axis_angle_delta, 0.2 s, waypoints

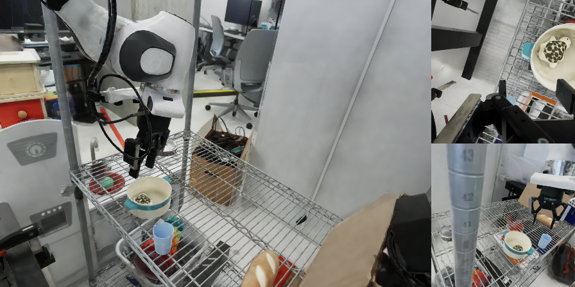R 578 88 176, -21 5 -98, 89 41 -17, 61. Camera 313 -381 563, 64 59 -49, 72 -68 12

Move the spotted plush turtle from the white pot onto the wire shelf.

position: 2.1 2.0 -2.9; rotation: 0.20 0.05 -0.98 5.6; gripper: 6.1
